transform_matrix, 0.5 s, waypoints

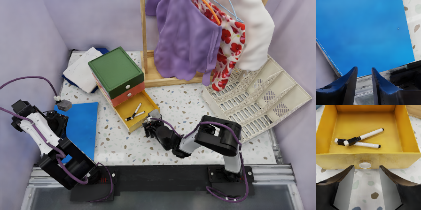R 247 71 58, 80 55 -23, 57 -82 0, 46. L 160 440 128, 33 -13 -93, -33 -94 1, 26. Camera -157 31 973, 48 -1 -88, -1 -100 1
right matrix: 0.191 0.570 0.799 0.247 0.131 -0.822 0.554 0.071 0.973 -0.001 -0.232 0.058; gripper: 0.046
left matrix: 0.884 -0.328 0.334 0.160 -0.303 -0.945 -0.127 0.440 0.357 0.011 -0.934 0.128; gripper: 0.026

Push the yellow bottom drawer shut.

right matrix: 0.178 0.580 0.795 0.297 0.142 -0.814 0.563 0.110 0.974 0.013 -0.227 0.051; gripper: 0.047
left matrix: 0.883 -0.329 0.335 0.160 -0.304 -0.944 -0.128 0.440 0.359 0.011 -0.933 0.128
